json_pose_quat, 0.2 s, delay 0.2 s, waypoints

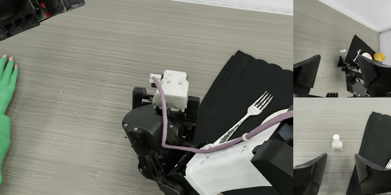R 345 49 60, 97 2 -22, 2 -100 1, 63. L 325 242 310, 88 -19 -44, 9 -85 53, 87. Camera -115 8 717, 58 11 -81, 19 -98 0
{"right": {"position": [0.345, 0.049, 0.060], "rotation": [0.003, -0.781, -0.012, -0.624], "gripper": 0.063}, "left": {"position": [0.325, 0.242, 0.310], "rotation": [0.215, 0.831, 0.176, 0.481], "gripper": 0.087}}

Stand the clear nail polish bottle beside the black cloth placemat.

{"right": {"position": [0.349, 0.056, 0.062], "rotation": [-0.001, -0.770, 0.001, -0.638]}}
